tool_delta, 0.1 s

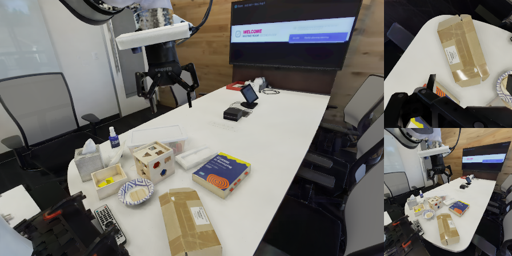R -54 166 443, 13 98 -16, -99 14 4, 88. Camera 626, -1 44 90, 100 3 0

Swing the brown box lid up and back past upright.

R499476581516523453500
